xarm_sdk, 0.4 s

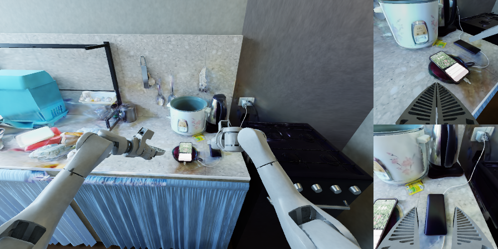R 723 -151 80, 74 -3 -67, -4 -100 0, 87. L 658 148 72, 59 -48 -66, -63 -77 0, 0. Base. Camera 52 23 626, 85 0 -53, 0 -100 1
right.set_servo_cartesian([722.7, -151.3, 80.2, -179.9, -48.1, -2.4])
right.set_gripper_position(617)
left.set_servo_cartesian([657.5, 148.1, 72.1, -179.6, -48.9, -39.6])
left.set_gripper_position(0)
base.move(0.0, 0.0, 0.0)

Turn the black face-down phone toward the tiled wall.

finish()
